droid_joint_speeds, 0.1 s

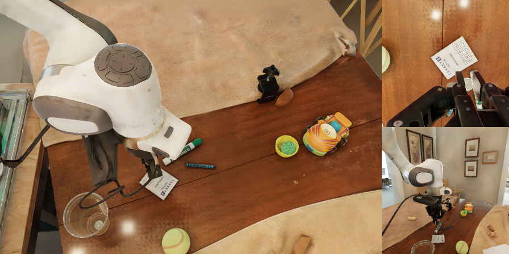R joints 4 2 -11 -143 0 145 -23, 460 -57 127, -1 -1 -100, -29 96 -1, 18. Camera 534 -313 785, 3 46 -89, 100 -6 0

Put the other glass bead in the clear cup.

[-0.15, -0.36, -0.12, -0.28, -0.17, -0.06, -0.01, 1.00]
